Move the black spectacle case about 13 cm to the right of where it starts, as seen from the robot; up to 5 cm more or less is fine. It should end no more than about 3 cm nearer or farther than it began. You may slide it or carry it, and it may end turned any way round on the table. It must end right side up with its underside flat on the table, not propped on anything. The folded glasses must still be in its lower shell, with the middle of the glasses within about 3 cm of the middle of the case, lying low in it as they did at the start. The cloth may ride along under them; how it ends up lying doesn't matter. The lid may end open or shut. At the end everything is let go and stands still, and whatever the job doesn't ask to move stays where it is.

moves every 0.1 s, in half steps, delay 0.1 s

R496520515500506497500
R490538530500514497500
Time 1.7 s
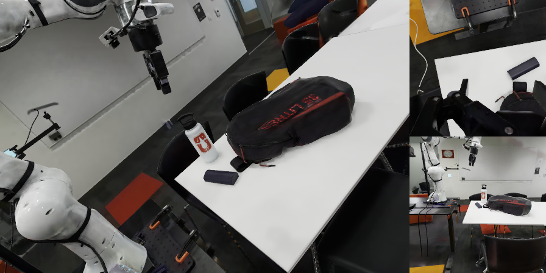C526 R450536405477597490460500592083e360465356

R483574558499526494500
R476600580500534490500
R470624595501542488500
R465638602501548488500
R463646603501552488500
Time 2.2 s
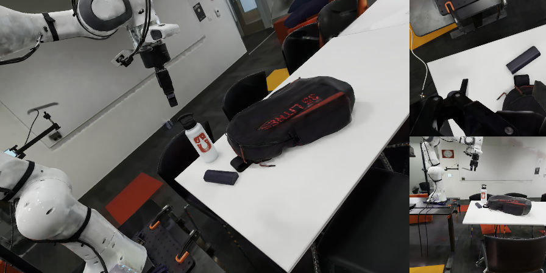C526 R447551417481598492475503597083e361465358

R465648602501552488500
R467650598501554488500
R468650597501554488500
R469652592501554488500
R470654591501554488500
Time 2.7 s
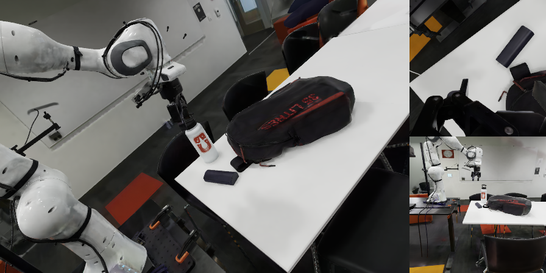C526 R441579435487599497506504600083e366466365

R474658586501554488500
R477662583501554488500
R484666573500552487500
R487672566499552489500
R490666555499548489500
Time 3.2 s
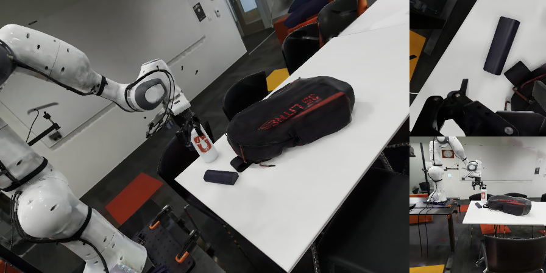C526 R435609450495600500539502592083e380470379

R495660546499544489500
R503634532499532492500
R512610524499520494500
R518568519501510496500
R522534517501506496500
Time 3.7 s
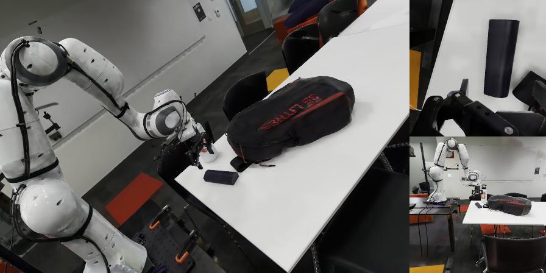C526 R432635456499600499557501582083e393479394

R522510514
R519498512
R515496509
R512498507
R509500505
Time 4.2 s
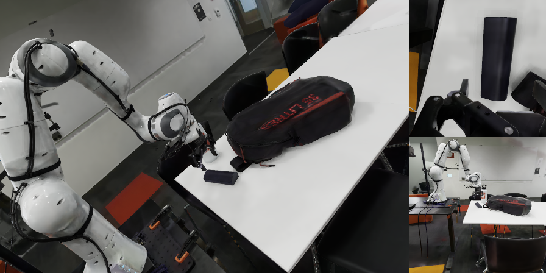C526 R433638457500600500559500581083e396482397

R505500504
hold
hold
hold
hold
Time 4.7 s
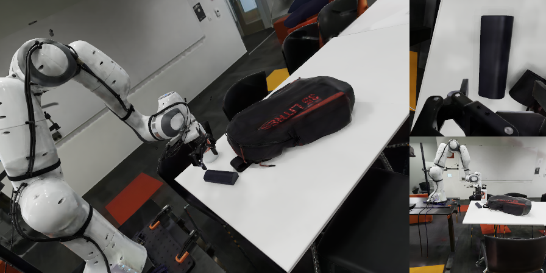C526 R434638457501600500559500581083e396483398

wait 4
R494522508
R486544515
R485576516
R486600515
R494604511
R500598507
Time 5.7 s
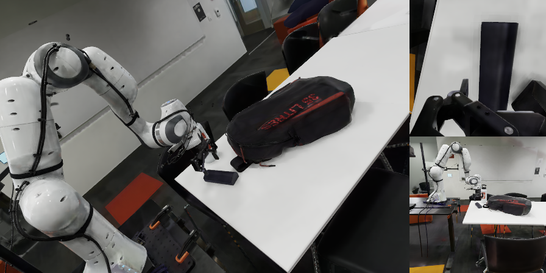C526 R432647459501600500559500581083e398488404

R505578506
R507560508
R507540508
R505526506
R504514505
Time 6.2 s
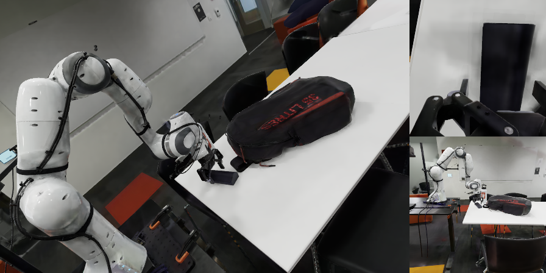C526 R432660459500600500559500581083e402498412

R502506504
hold
hold
hold
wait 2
R500498500500500500460
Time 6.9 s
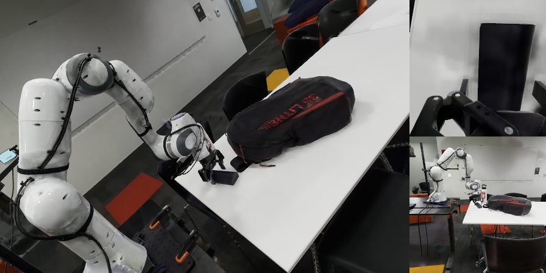C526 R432662460501600500559500581083e403499413

R500498500500500500460
R500498500500500500460
R500498500500500500460
R501498498500500500460
R501500498500500500460
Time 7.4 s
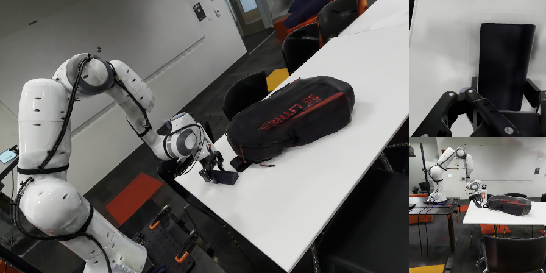C526 R432662460501600500559500581061e403499413

R500500497500500500460
R500500497500500500460
R500500497
R498500499
R498500499
R498500499
R500494493
R503488487
R511488463
R519488439
R534488413
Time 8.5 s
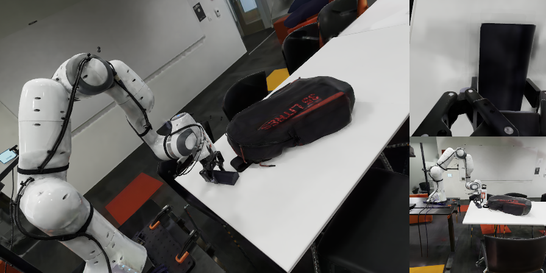C526 R433662459501600500560499580061e403499412

R546488394
R561488388
R570488393
R571488411
R569488427
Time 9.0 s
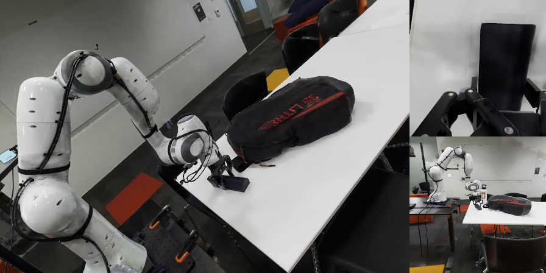C526 R444662443502600500561499579061e409498405

R549492452500494503490
R536496472500494503490
R519496492500494503490
R506496502500494503490
R501498506500496503490
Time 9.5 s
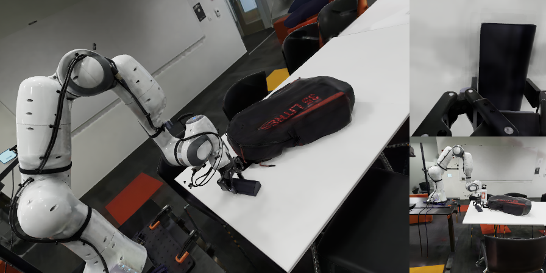C526 R453662434502600500561499579061e414498400

R501498506502496504490
R501498506
R501498506
hold
hold
hold
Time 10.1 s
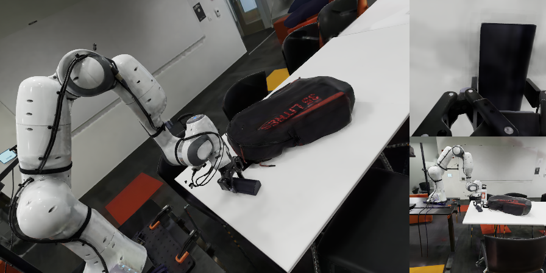C526 R453661435501600501559499580061e415498399

hold
hold
R498500499499500502523
R498502499500500500523
R498500499500500500523
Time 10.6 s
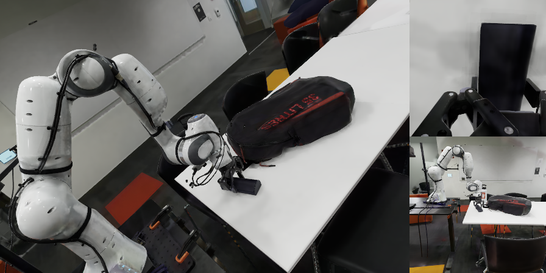C526 R453661435500600500559500581064e415498398

R498498499500502500517
R498480499500502500508
R498462499
R498430499
R495404496
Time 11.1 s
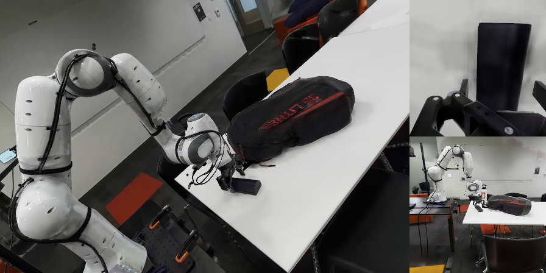C526 R453660436500600500559499581084e414496397

R492384491
R485374486
R482388484
R479406481
R479440481
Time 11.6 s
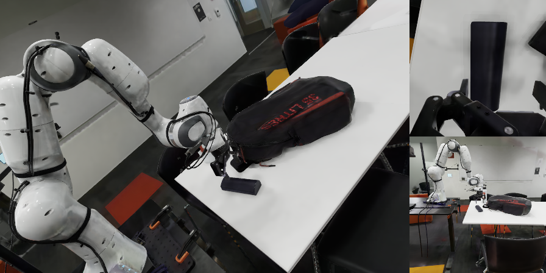C526 R455643437501600500559499581084e407486391

R479466481
R482484484
R483494487
R486494489
R487494490
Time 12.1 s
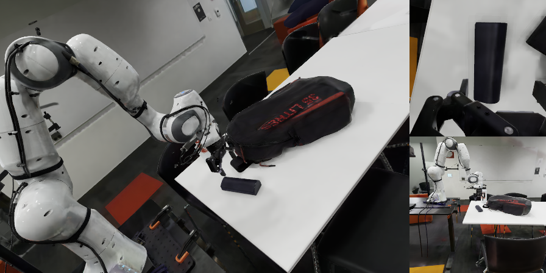C526 R454638436500600500559500581084e403482387

R490492493
R494492495
R497494498
hold
hold
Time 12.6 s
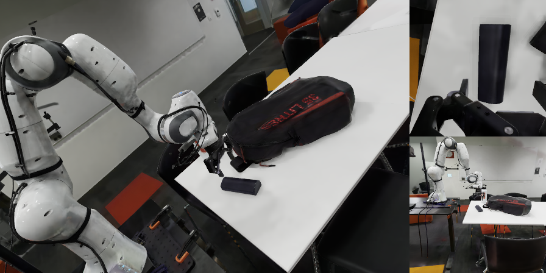C526 R453637435500600500559500581084e402481387

hold
R503502502
R503502502
R503502502
R503502502
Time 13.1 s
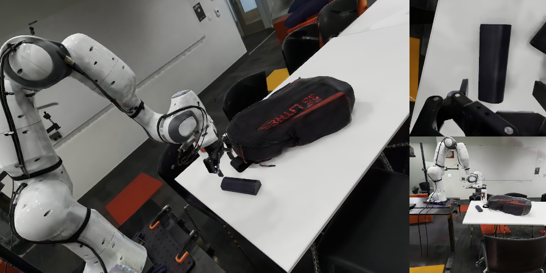C526 R452636435500600500559500581084e401480387

R503502502
R503502502
R503502502
R503502502
R503502502
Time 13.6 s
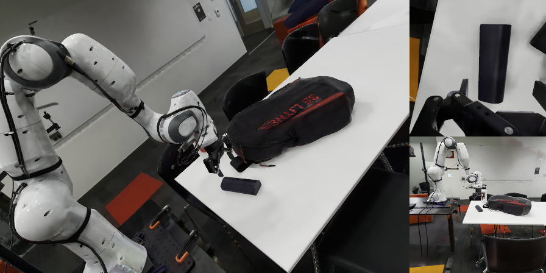C526 R452636435500600500559500581084e401480387

R503502502
hold
hold
hold
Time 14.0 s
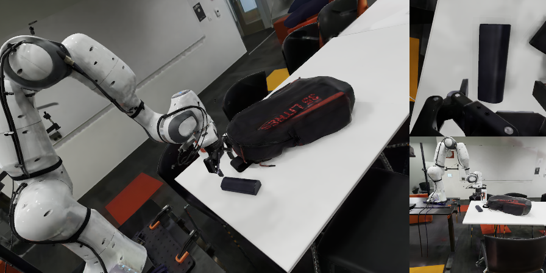C526 R453636435500600500559500581084e401480387

done
